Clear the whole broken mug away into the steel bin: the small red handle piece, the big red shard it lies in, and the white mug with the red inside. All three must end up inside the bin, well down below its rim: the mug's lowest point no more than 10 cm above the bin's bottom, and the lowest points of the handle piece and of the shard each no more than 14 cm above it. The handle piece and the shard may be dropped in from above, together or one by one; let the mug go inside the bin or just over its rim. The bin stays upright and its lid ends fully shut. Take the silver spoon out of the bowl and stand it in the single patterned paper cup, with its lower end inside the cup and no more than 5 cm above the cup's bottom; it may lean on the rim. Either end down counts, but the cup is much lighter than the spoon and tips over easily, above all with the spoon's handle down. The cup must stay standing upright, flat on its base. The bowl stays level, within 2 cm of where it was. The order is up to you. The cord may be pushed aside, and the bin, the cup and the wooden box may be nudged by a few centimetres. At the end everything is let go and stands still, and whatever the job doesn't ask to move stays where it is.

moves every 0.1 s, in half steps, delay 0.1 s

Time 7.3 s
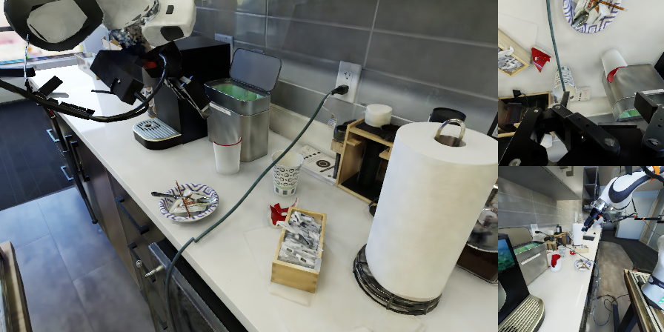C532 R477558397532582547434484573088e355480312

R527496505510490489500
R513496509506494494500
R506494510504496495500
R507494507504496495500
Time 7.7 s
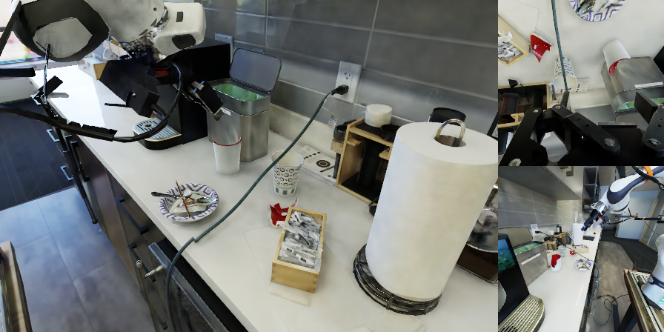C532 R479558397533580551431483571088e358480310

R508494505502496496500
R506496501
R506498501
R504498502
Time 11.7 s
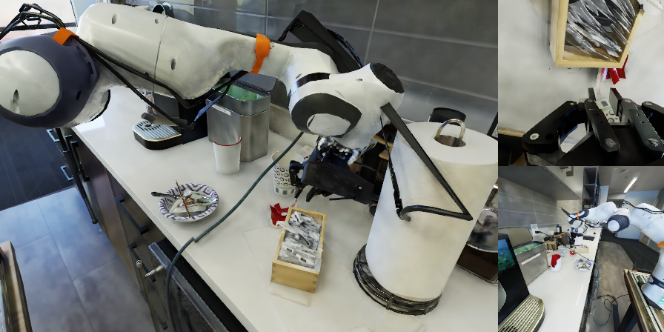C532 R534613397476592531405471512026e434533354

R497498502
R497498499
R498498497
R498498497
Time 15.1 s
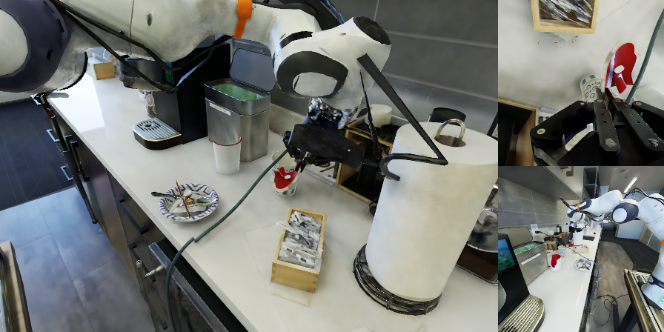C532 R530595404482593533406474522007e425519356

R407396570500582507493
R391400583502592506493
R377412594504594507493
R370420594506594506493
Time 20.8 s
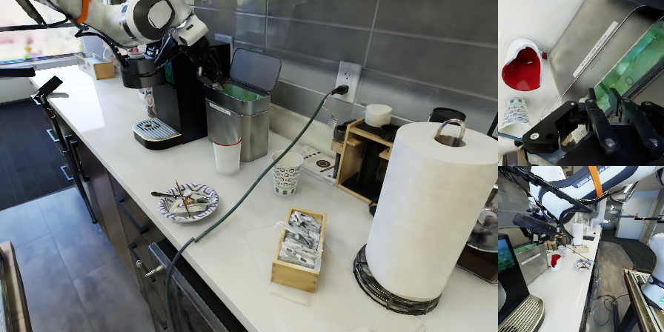C532 R478572476546586523517466592026e375494372

R467558388456536487500
R474560396457536484500
R483560402457536480500
R496564411459536476500
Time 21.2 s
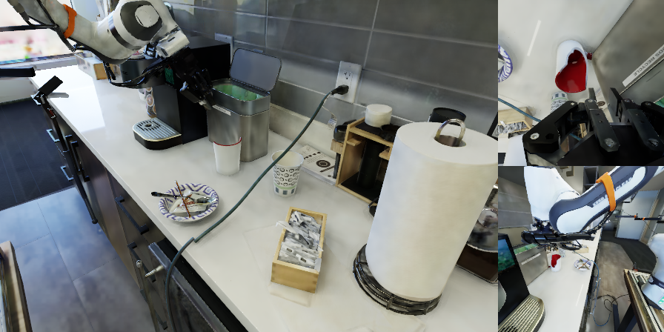C532 R471584459551586492535488593026e368494374

R504566420461534475500
R522558437469524477500
R536548452477516479500
R536522470487510482500
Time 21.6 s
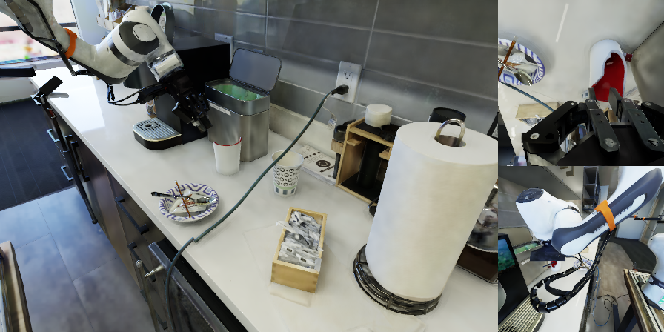C532 R470595449553580473546499589026e365499379

R529500482491506486500
R522484493496502490500
R518478498497500492500
R517476501497500492500
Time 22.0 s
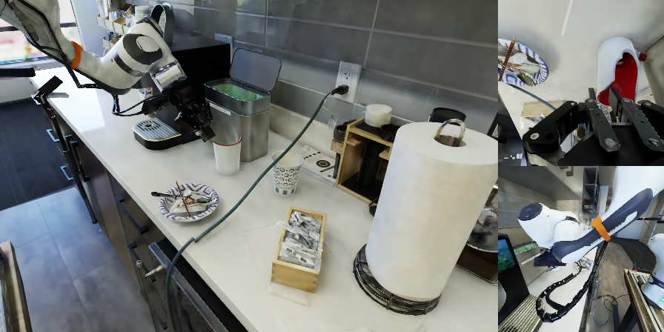C532 R472600446554578468549501587026e364502383

R515478502497500492500
R513480501498500494500
R507488500
R503494498
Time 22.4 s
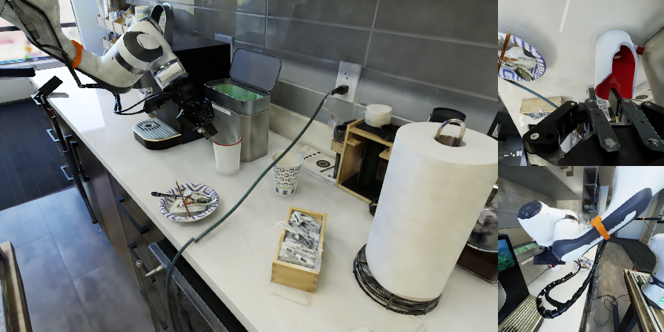C532 R474597446556576468549500587026e364502383

hold
hold
hold
hold
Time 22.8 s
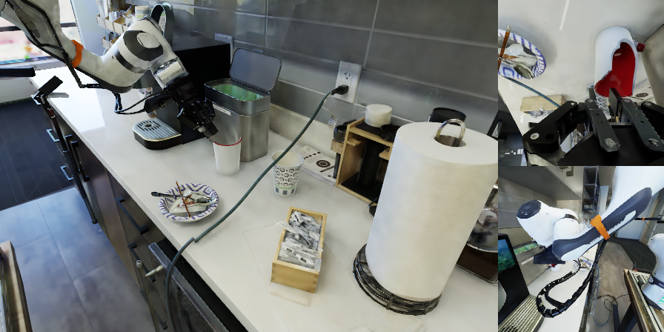C532 R474597446557576468549500587026e365502383

hold
R510520494500502500500
R523538488
R533552481500504500500
R541562479
R537562488
R532556494506498501500
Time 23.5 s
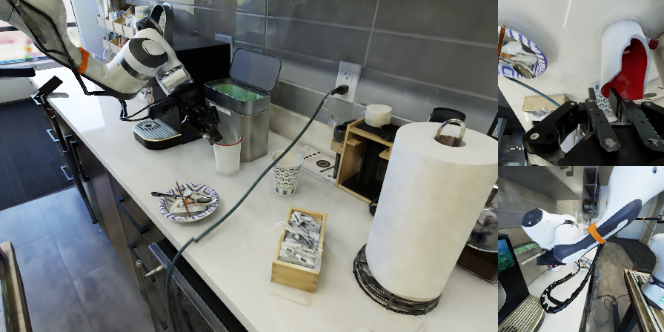C532 R479602442557574464551502586026e366505386

R518542503507498503500
R507530507508498505500
R500522512508498505500
R497518514508498505500
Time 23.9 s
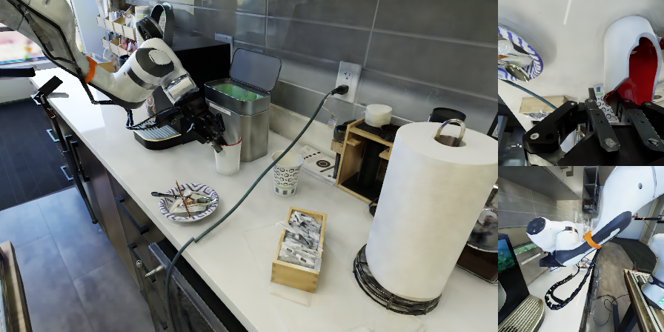C532 R482605440558573463551502586026e367507387

R499516513508498505474
R499516513508498505474
R498514508508498505477
R498512504505500504487
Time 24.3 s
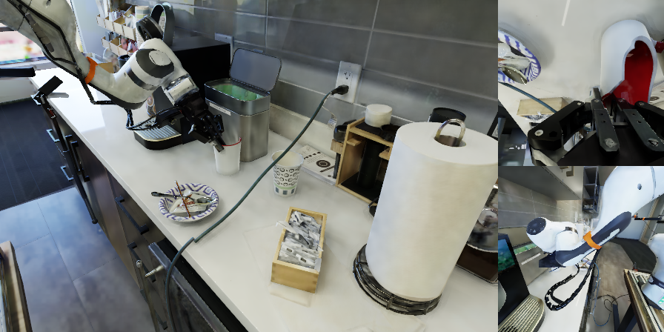C532 R482606442558574465551501586011e367507388

R494484499505500504491
R491458496502500503491
R488412496502496503491
R483366496500490504491
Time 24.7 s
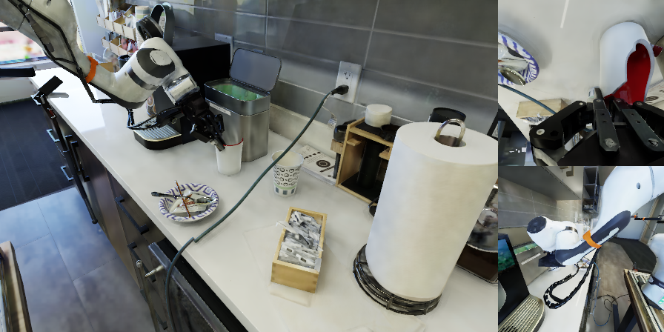C532 R482605442557575466551499586009e368506386

R479322497499480506491
R475294494497470507491
R477288501497458507491
R477292505497450507491
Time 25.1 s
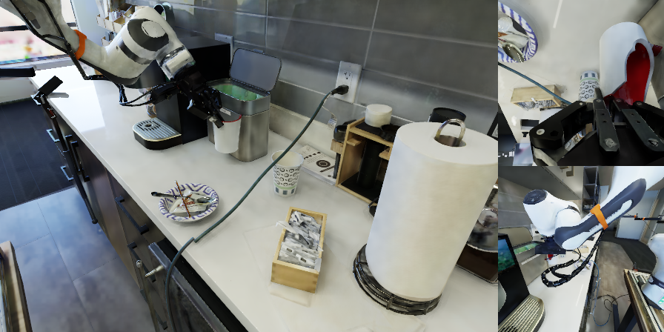C532 R481585446559576474543497590009e368497377

R485316514498444504491
R493340523497442499491
R506376536497444495491
R520402554498446489491
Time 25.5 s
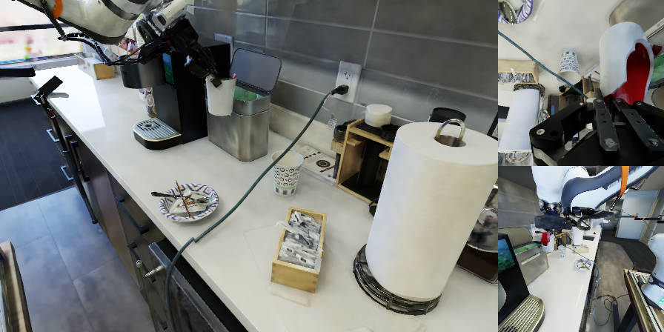C532 R480556451563578495515495599009e371487361

R541432580498446482491
R562450598498446478491
R579474614494448475491
R592492624490452476491
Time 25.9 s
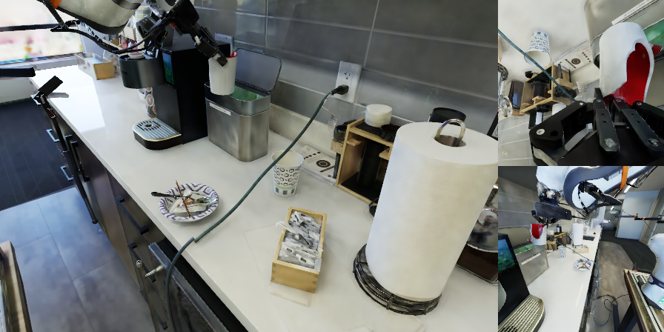C532 R484548462566574513491491599009e373486359

R588506617486458478491
R579514606484466482491
R554510575486476485491
R534498550489486490491
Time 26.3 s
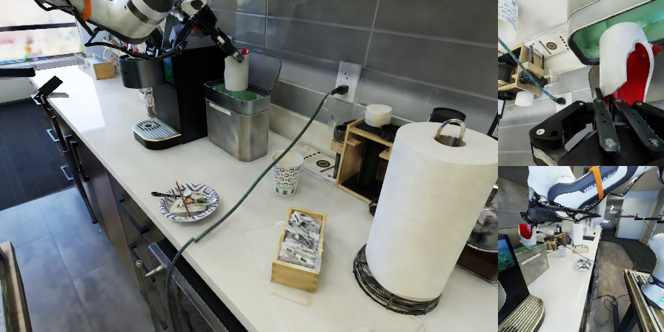C532 R495550476567570524471495596009e377493370

R516488530493490493491
R507482519494492494491
R503482512494494494491
R504486510494494494491
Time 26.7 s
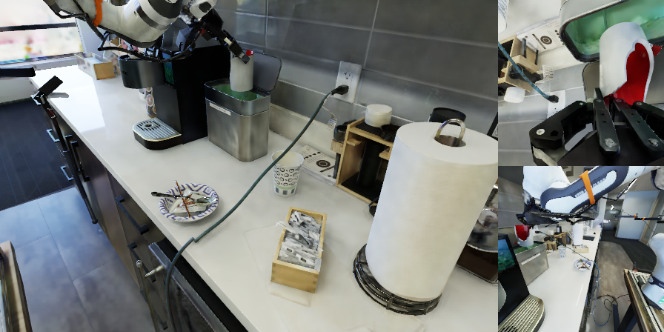C532 R498551480568569525468497595009e380497374

R503490508495496496491
R502496503
hold
hold
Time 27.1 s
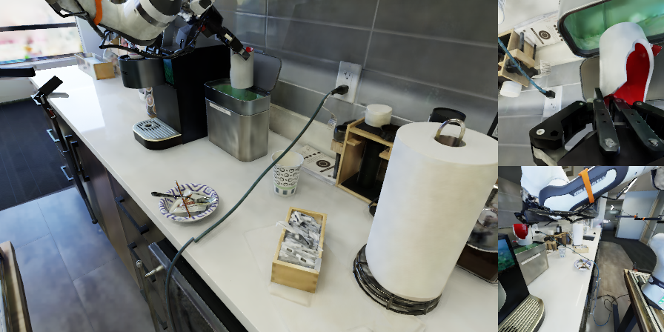C532 R498549481569568526466500594009e380497374

R502502496
R501500494
R501500494
R500498496
